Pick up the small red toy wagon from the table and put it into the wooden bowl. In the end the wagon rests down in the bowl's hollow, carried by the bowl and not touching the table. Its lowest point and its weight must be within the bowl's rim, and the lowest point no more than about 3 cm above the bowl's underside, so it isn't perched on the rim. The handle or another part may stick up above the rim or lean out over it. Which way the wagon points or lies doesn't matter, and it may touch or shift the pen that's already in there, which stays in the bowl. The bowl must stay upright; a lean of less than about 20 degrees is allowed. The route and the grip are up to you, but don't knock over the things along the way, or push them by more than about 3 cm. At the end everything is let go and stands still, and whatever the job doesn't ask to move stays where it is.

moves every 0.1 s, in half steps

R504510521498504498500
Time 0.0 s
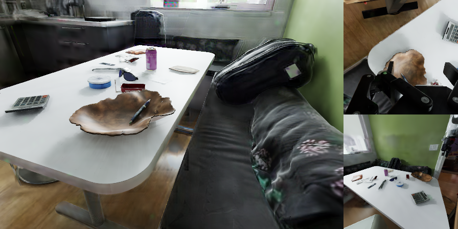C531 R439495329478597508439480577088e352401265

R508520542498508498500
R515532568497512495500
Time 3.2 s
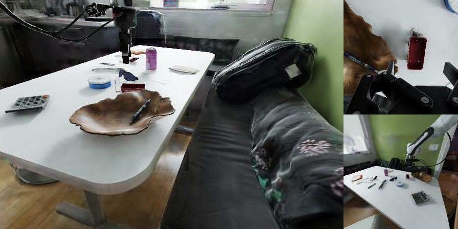C531 R455547419497600501487499599088e391429332

R519538526497508493500
R518532524497506493500
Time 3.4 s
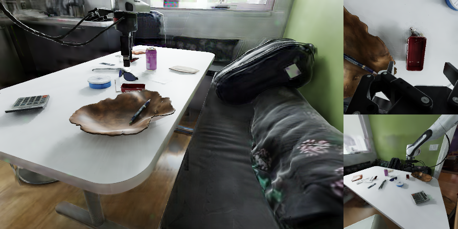C531 R456550420497600501489499599088e392432334

R517520520499504494500
R515516515499504494500
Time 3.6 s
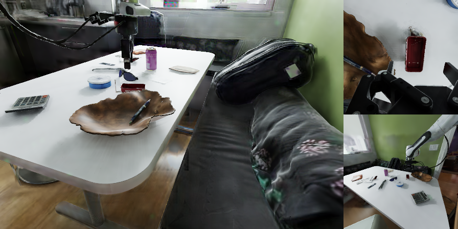C531 R456552421498600500489499599088e392433335

R516514513499504496500
R514514511499504496500
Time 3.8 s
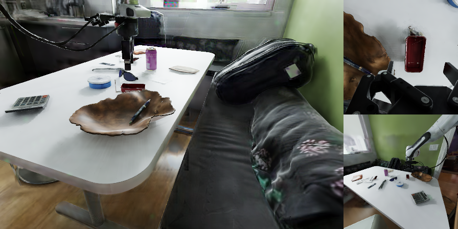C531 R456553421498600500489499599088e393434336

R512516511
R512518511
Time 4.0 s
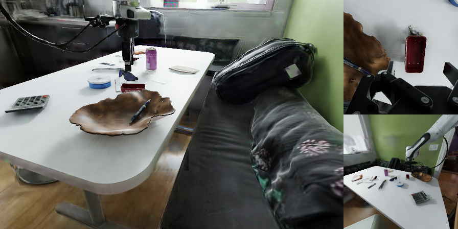C531 R456554421498600500490500599088e393435336

R512516511
R510510510
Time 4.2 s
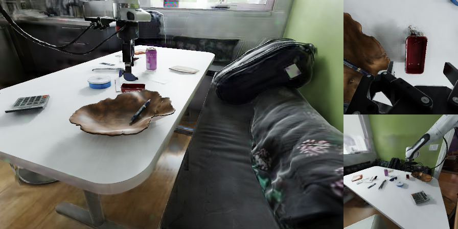C531 R456555421498600500490500599088e393435336

R510504510
R510500510
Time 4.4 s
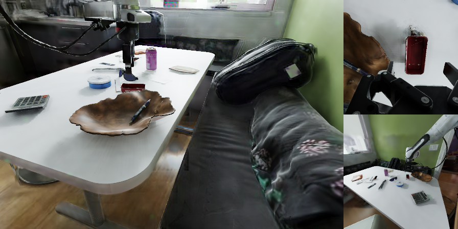C531 R457556421498600500490500599088e393436337

R510498510
R508498510
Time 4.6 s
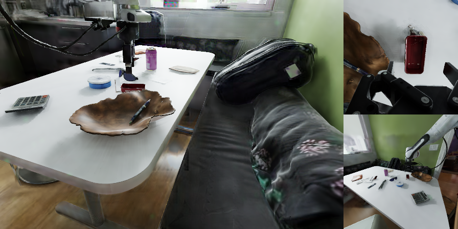C531 R457556422498600500490500600088e393436337

R509498508
R505500505
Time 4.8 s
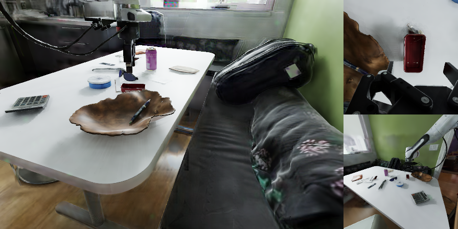C531 R457556422499600500491500600088e393436337

R504502501
hold
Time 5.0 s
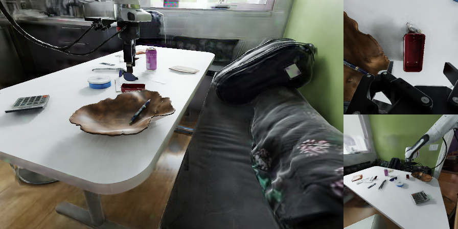C531 R458556423500600500491500600088e393436337

hold
hold
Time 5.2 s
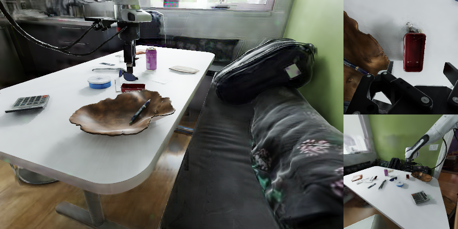C531 R458556422500600500491500600088e393437338

hold
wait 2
R498514500500498500495
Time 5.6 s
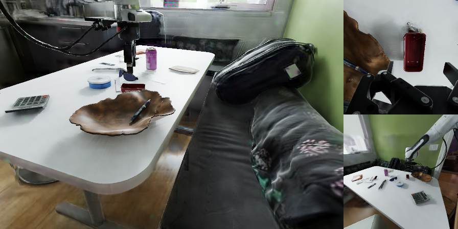C531 R458556422500600500491500600087e393437338

R498530500500498500495
R496552499500498500486
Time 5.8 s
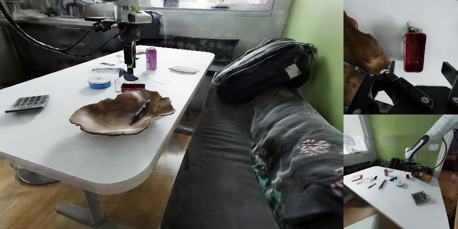C531 R458558422500600500491500600082e393437338

R496566499500498500491
R496556501500498500493
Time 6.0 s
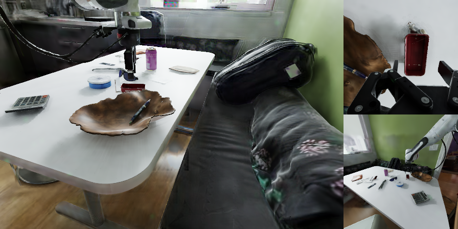C531 R458562422501600499491501600073e394439339

R496552501500498502495
R495544503502498502495
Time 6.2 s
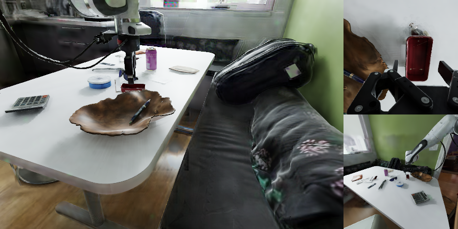C531 R458567422501600499491501600070e394441340

R497536506502498502495
R497528506
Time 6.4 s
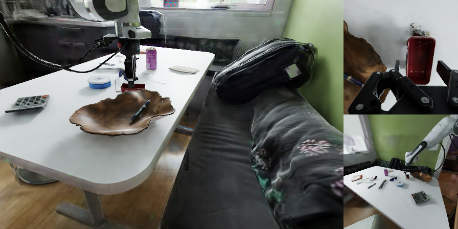C531 R458569421501600499491501600068e395443341

R497524507
R497522507
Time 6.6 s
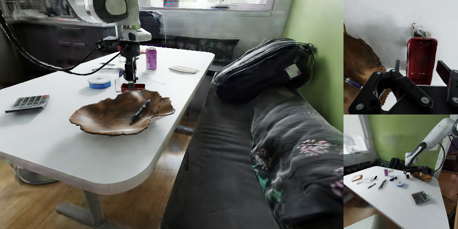C531 R458571421501600499490502600068e395444341

R497520507
R495522507
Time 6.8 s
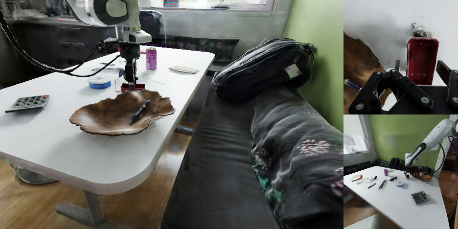C531 R458572421501600499490502600068e395445342

R495516507
R495516507
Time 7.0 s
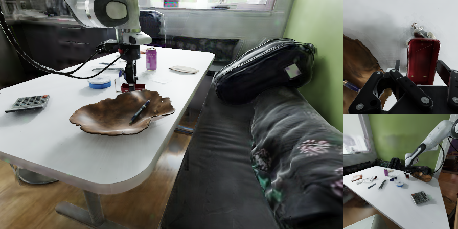C531 R458574421501600498490502600068e395446342

R495516507
R495512507
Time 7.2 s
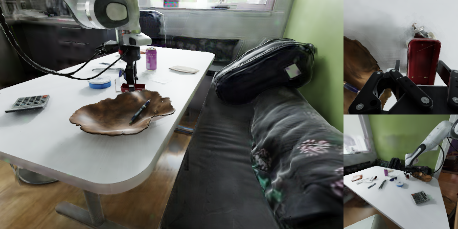C531 R458575421501600498490502600068e396446342

R495510507
R495506507
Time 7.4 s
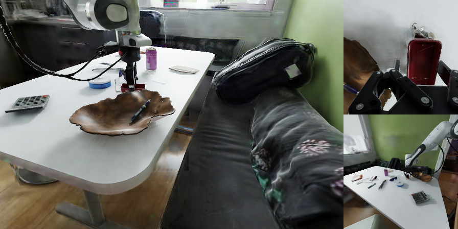C531 R458575421501600498490502600068e396447342

R495502507
R495502507
R495502507
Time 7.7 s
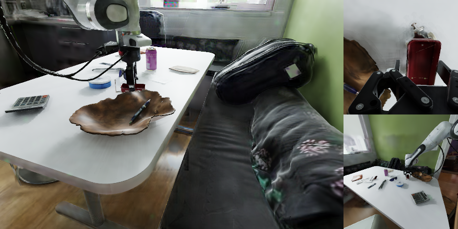C531 R458575422501600499490502599068e396447343

R495502505
R495502503
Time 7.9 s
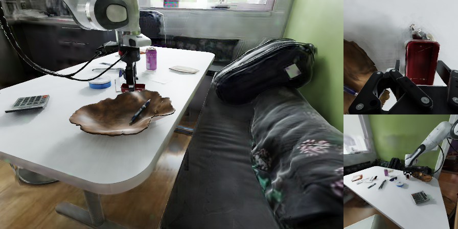C531 R458575422501600499490501599068e396447343

hold
hold
